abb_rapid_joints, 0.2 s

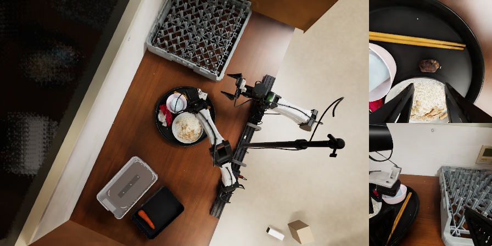R joints -3 2 1 -5 -5 -3, 244 -247 186, 99 4 -12, 4 -100 5, 94. L joints -43 131 115 -69 3 41, 335 -73 93, 1 -10 -100, -99 -11 1, 43. Camera 317 151 1511, 4 -9 -100, -92 -39 0
T_ROB_R: MoveAbsJ [-3.1,2.0,0.7,-5.5,-5.2,-3.0], vmax, fine, tool0;
T_ROB_R: g_MoveTo 94.2;
T_ROB_L: MoveAbsJ [-42.6,131.3,114.9,-69.2,3.1,40.9], vmax, fine, tool0;
T_ROB_L: g_MoveTo 43.1;

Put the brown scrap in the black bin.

T_ROB_L: MoveAbsJ [-42.8,132.1,115.6,-69.8,2.7,40.3], vmax, fine, tool0;
T_ROB_L: g_MoveTo 43.5;
